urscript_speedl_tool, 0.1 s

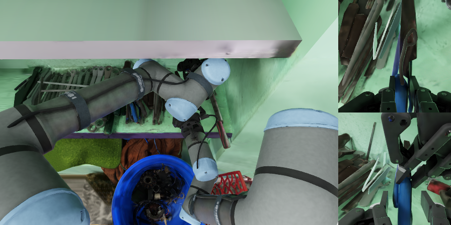R 68 663 409, -17 21 96, 92 -31 23, 47. L 63 645 443, -21 91 37, 93 7 35, 22. Camera 756, 0 87 48, 100 0 0

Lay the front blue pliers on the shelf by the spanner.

speedl(in_tool([0.000, -0.005, 0.004, 0.00, 0.00, 0.00]), a=5) # right
rq_move(120) # right
speedl(in_tool([0.000, 0.000, 0.000, 0.00, 0.00, 0.00]), a=5) # left
rq_move(254) # left
